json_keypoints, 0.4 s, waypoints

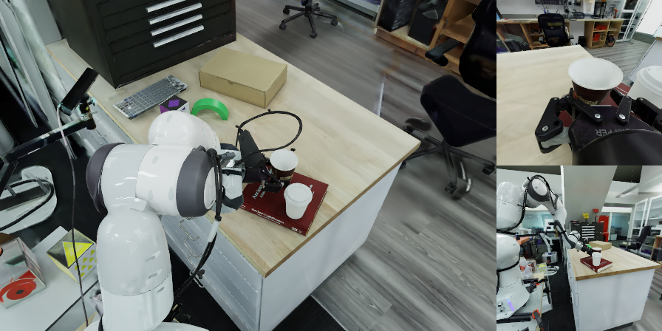R 649 137 86, 78 -46 -43, -51 -86 -1, 87. Camera -40 -262 1017, 52 41 -75, 62 -78 0
{"arm": {"points": [555.7, 191.4, 138.2, 676.2, 182.8, 86.4, 621.6, 90.5, 85.9]}}

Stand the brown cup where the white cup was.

{"arm": {"points": [562.1, 188.6, 137.7, 683.3, 182.4, 86.8, 630.5, 88.2, 87.2]}}
